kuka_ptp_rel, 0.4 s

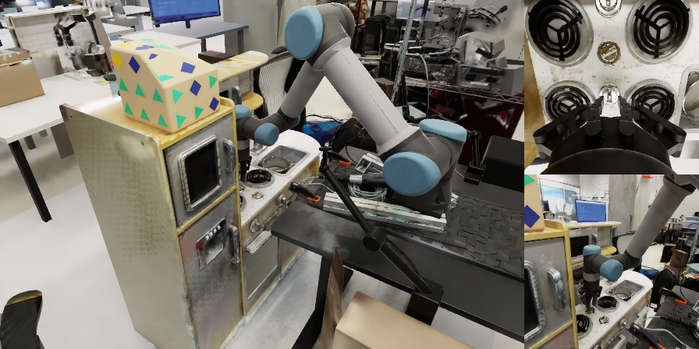R joints -187 -39 101 -153 -90 -8, 638 58 109, 4 0 -100, 2 -100 0, 30. Camera -86 940 869, 48 -69 -54, -82 -57 0

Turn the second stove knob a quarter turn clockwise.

PTP_REL {A1 0.02, A2 0.63, A3 -1.33, A4 1.82, A5 -0.01, A6 -0.51}
GRIP(30.1)
